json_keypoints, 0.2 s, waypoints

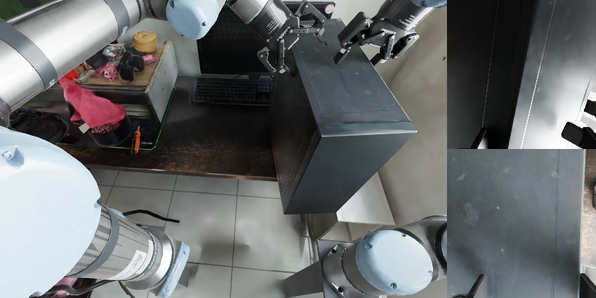R 380 -241 418, 6 31 -95, 14 -94 -30, 88. L 380 -142 429, -9 -75 -65, 27 -65 71, 88. Camera -111 -1 748, 57 9 -82, 10 -99 -4
{"right": {"points": [372.3, -279.0, 531.7, 372.1, -190.7, 434.3, 387.7, -292.0, 401.7]}, "left": {"points": [390.1, -51.7, 506.6, 394.2, -177.0, 467.1, 365.2, -107.6, 390.2]}}

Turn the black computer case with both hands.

{"right": {"points": [367.3, -281.6, 531.9, 372.3, -191.8, 436.0, 383.0, -293.3, 401.9]}, "left": {"points": [394.7, -61.0, 508.6, 391.7, -187.0, 471.0, 367.4, -117.1, 392.8]}}
